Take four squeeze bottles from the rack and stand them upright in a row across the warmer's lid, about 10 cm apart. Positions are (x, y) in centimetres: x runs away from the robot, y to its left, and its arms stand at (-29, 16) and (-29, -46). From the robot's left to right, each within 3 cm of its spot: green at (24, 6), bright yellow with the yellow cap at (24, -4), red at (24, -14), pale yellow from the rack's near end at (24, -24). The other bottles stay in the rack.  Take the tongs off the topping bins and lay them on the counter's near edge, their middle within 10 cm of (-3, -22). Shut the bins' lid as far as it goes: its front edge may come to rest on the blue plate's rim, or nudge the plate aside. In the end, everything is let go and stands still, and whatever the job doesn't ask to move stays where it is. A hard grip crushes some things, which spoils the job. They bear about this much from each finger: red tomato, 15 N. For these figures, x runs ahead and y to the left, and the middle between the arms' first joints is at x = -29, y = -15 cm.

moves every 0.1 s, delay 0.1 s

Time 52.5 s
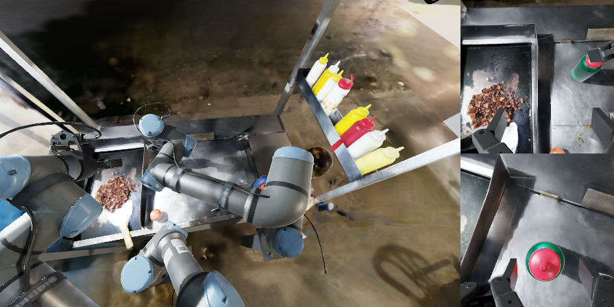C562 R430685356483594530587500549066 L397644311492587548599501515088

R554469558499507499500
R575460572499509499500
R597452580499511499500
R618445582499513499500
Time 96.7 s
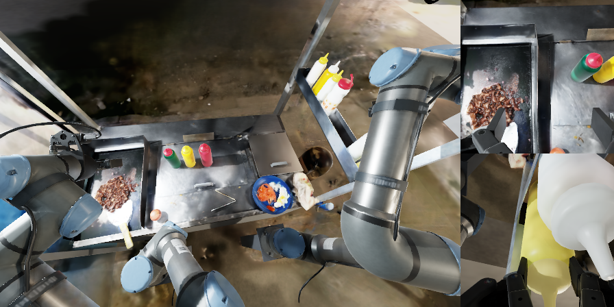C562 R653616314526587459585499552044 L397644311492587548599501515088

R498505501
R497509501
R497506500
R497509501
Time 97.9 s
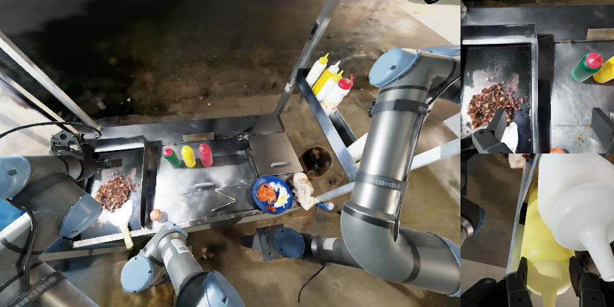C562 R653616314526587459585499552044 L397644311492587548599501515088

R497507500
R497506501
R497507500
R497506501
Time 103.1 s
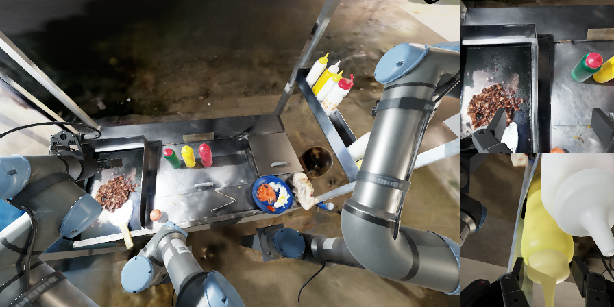C562 R653614312525587458585500552053 L397644311492587548599501515088

R500500500500500500460
R500500500500500500460
R500500500500500500460
R500500500500500500460
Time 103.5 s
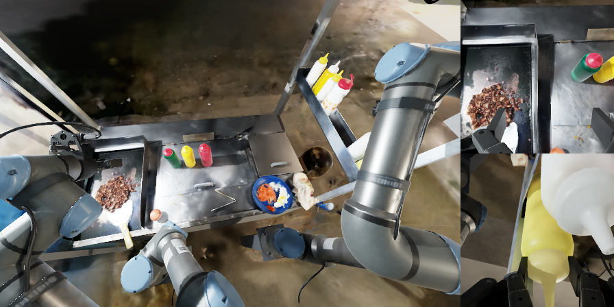C562 R653613312525587459585500552044 L397644311492587548599501515088

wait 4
R500495500
R500490501
R500485501
R500484501
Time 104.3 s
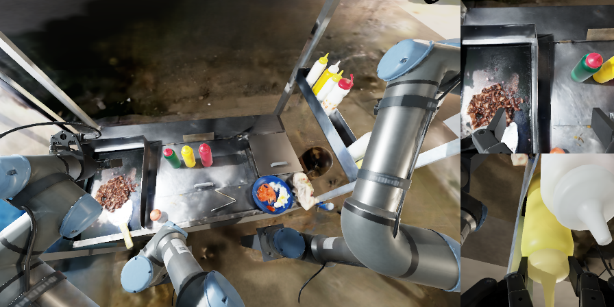C562 R653611313525587458585500552044 L397644311492587548599501515088

R500483501
R500484501
R500484501
R499484501
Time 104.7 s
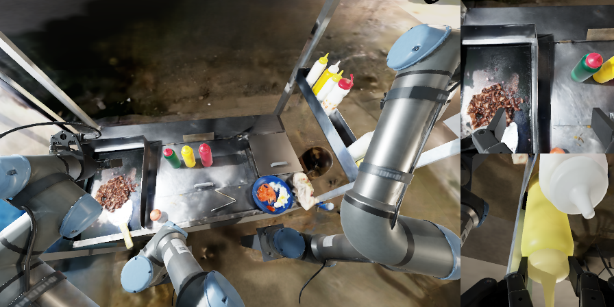C562 R653605313525587458585500552044 L397644311492587548599501515088

R499484502
R499484502
R500484502
R500484501
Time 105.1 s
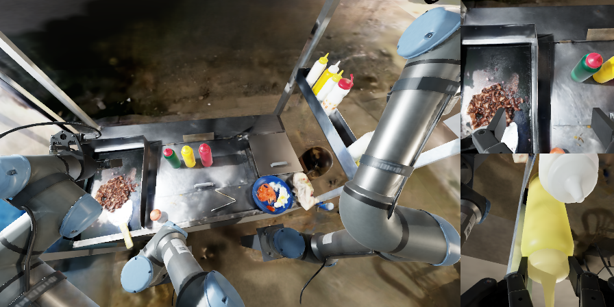C562 R653600313525587458585500552044 L397644311492587548599501515088

R500484501
R500484501
R497485501500499500490
R494486501500498500490
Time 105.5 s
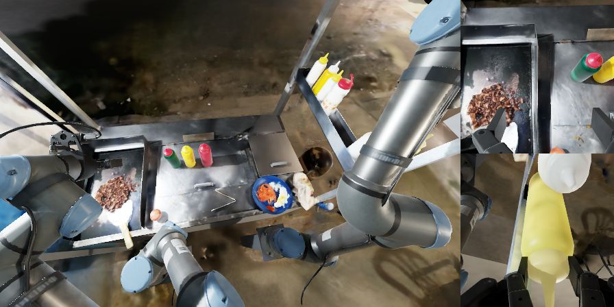C562 R653594314525587459585500552044 L397644311492587548599501515088

R490488501500494500490
R488491501500491500490
R486493500500490500490
R485494499500490500490
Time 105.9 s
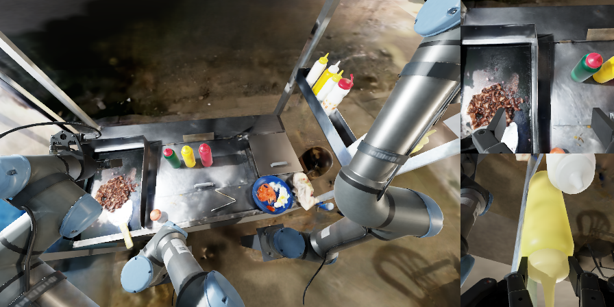C562 R649590314528587461581500559044 L397644311492587548599501515088

R485494499500491500490
R486494499500490500490
R491495499500494499490
R492496499500494499490
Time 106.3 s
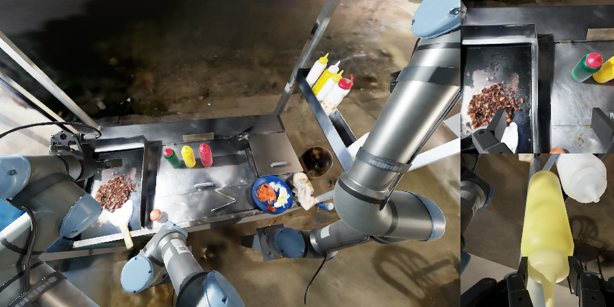C562 R644588314533587464573500568044 L397644311492587548599501515088

R492496499500495500490
R491496499500494500490
R490494499500493500490
R488492498500491500490
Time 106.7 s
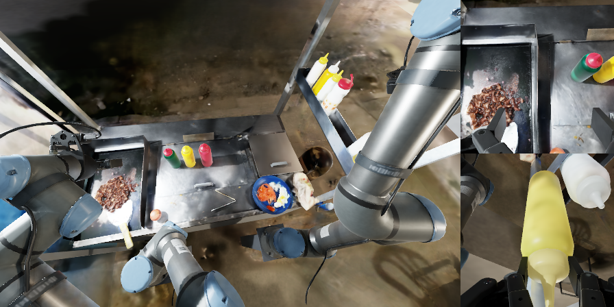C562 R640586314536587467568500573044 L397644311492587548599501515088

R487490498500490500490
R487490498500491500490
R487491498500491500490
R487491498500490500490
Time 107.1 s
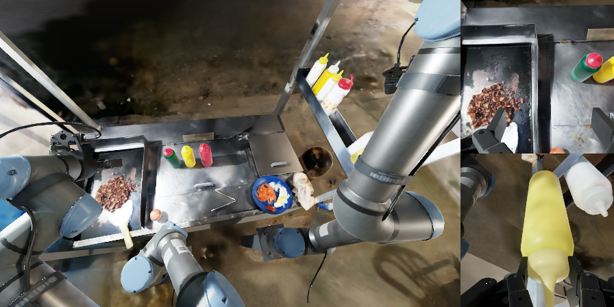C562 R636583313539587470560500580044 L397644311492587548599501515088

R492494499500493500490
R497496499
hold
hold
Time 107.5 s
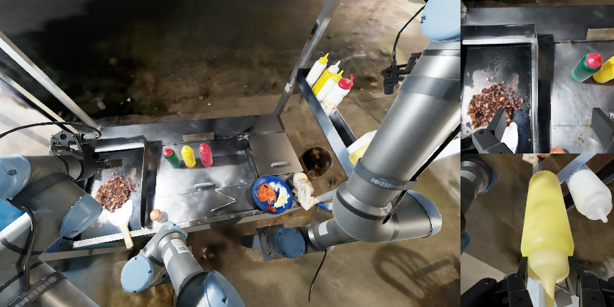C562 R633581313541587474553500585044 L397644311492587548599501515088

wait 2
R497503506
R488510522
R474521546502499501490
R457533568502498501490
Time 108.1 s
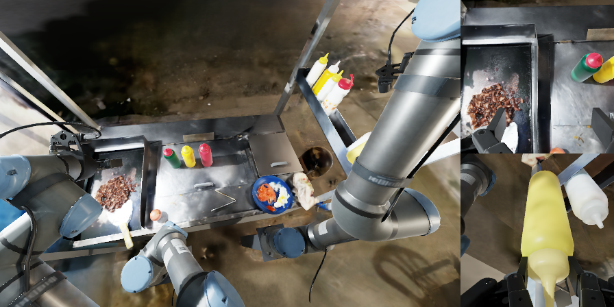C562 R631583318541587474553500585044 L397644311492587548599501515088

R440546582502498502490
R422559590502498502490
R405572590502497502490
R390584584502496502490
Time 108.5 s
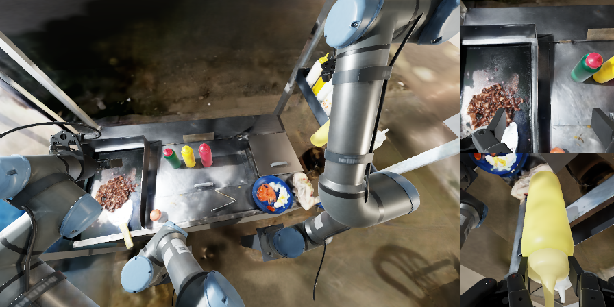C562 R608601348540589477551499586044 L397644311492587548599501515088

R426557549
R420562540500498502490
R404577536500498502490
R415567530
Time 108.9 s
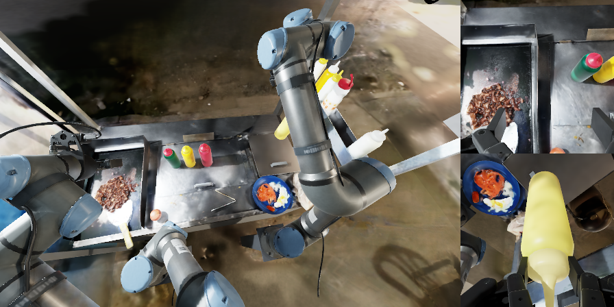C562 R576626369538590480548499588044 L397644311492587548599501515088

R418568516
R410578507500498500490
R420569505
R430564495500498501490
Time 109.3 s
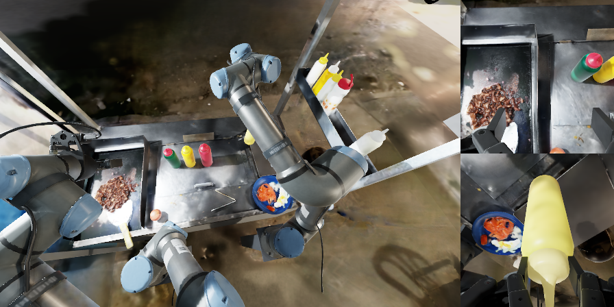C562 R542655376538591481546500589044 L397644311492587548599501515088

R429568488
R411587478500498501490
R432571476
R451554478
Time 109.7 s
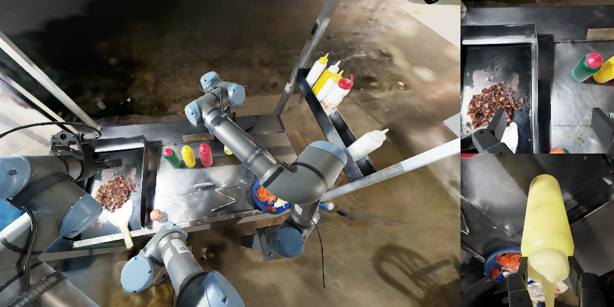C562 R515680371537591482544500590044 L397644311492587548599501515088

R471533485
R487515493
R497504498
hold
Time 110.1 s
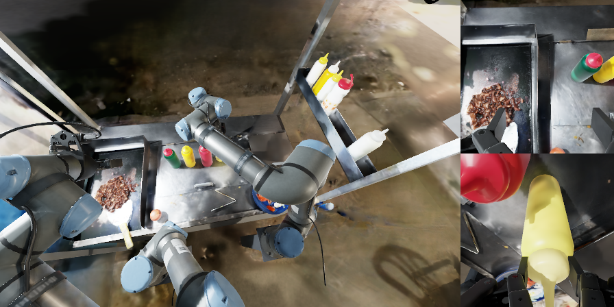C562 R505691366537591482544500590044 L397644311492587548599501515088

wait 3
R500505499499499499490
R500510499499499498490
R500513500
R500511501499500498490
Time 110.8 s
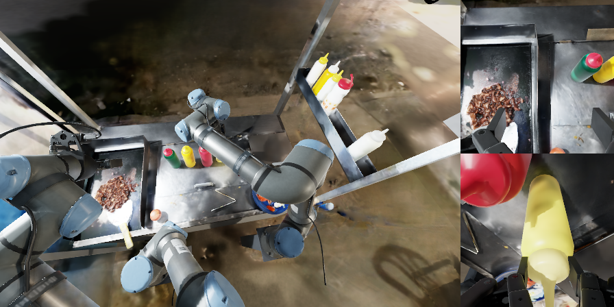C562 R505694366539590481543500590044 L397644311492587548599501515088

R500508501
R500506500
R500503500500500500526
R501502500500500500526
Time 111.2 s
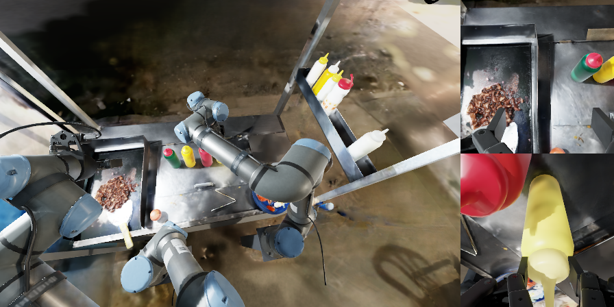C562 R505697366540590481543500590044 L397644311492587548599501515088

R500500500500500500526
R500500500500500500521
R500499500500500500509
hold
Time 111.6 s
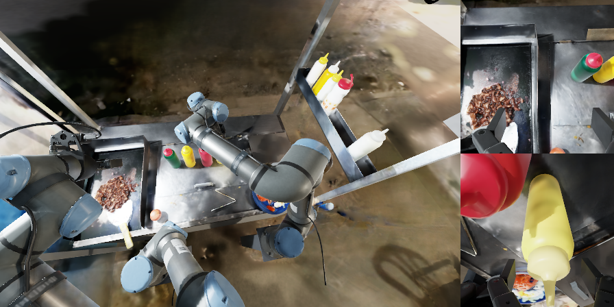C562 R505697366540590481543500590070 L397644311492587548599501515088

hold
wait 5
R500495500500500500517
R500489500500500500517
R500485500500500500517
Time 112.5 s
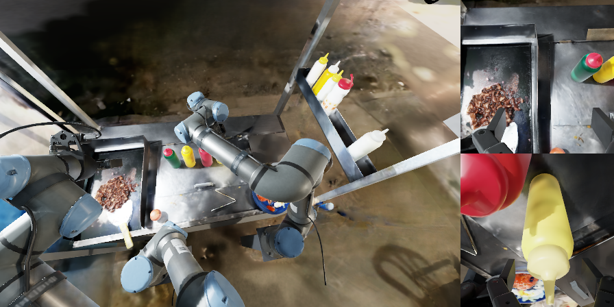C562 R505696366540589480543500590083 L397644311492587548599501515088

R500484500500500500505
R500484500
R500484500
R500484500
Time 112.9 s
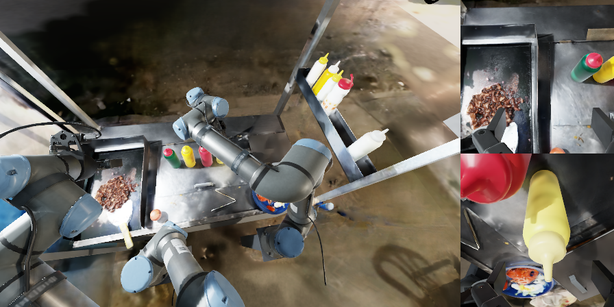C562 R505690366540589480543500590087 L397644311492587548599501515088

R500484500
R500485500
R500485500
R500490500
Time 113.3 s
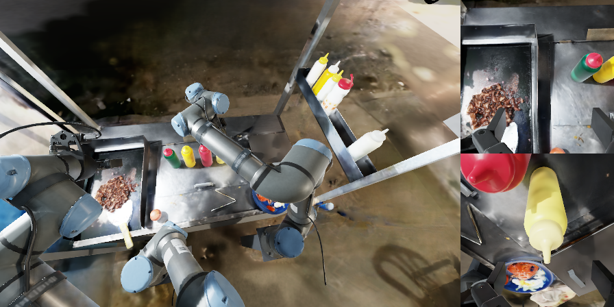C562 R505685366540589480543500590087 L397644311492587548599501515088

R500495500
hold
hold
R500492500502503502500
R501473499507511506500
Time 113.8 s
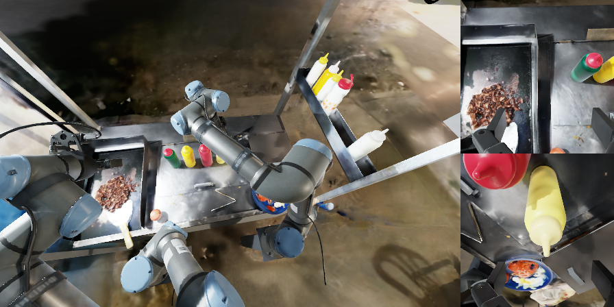C562 R505683366540590480544500590087 L397644311492587548599501515088

R502447496512522512500
R504428494515530516500
R506421491515532518500
R507430490512528516500
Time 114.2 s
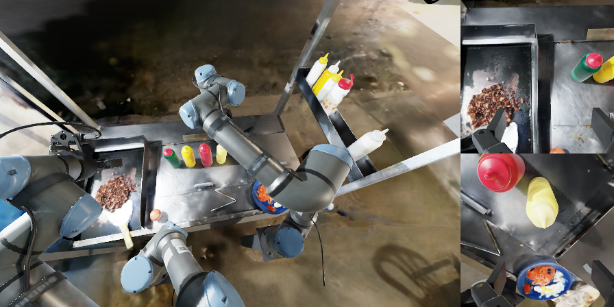C562 R505664364521597486567496574087 L397644311492587548599501515088

R506451492507519511500
R503478497503509505500
R501494500
hold
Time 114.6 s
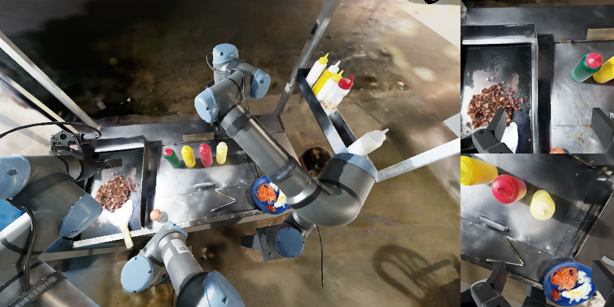C562 R507648362506599491582500558087 L397644311492587548599501515088

hold
hold
hold
hold
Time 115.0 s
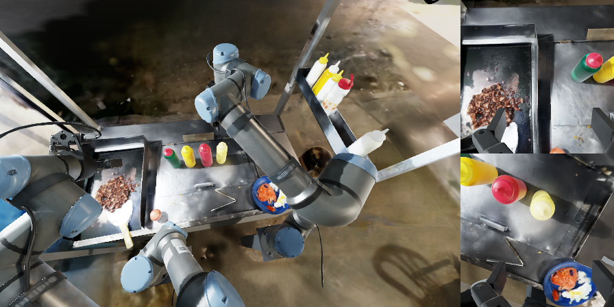C562 R507648362506599492582500558087 L397644311492587548599501515088

hold
hold
hold
hold
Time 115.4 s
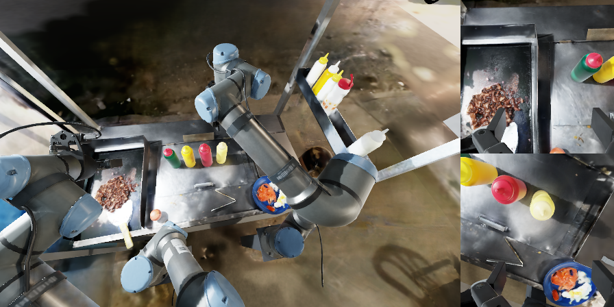C562 R507648362506599492582500558087 L397644311492587548599501515088

hold
hold
hold
hold
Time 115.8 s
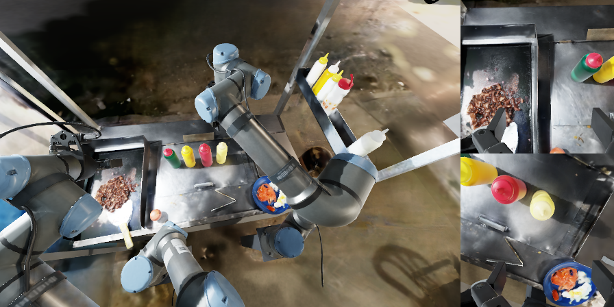C562 R507648362506599492582500558087 L397644311492587548599501515088

done
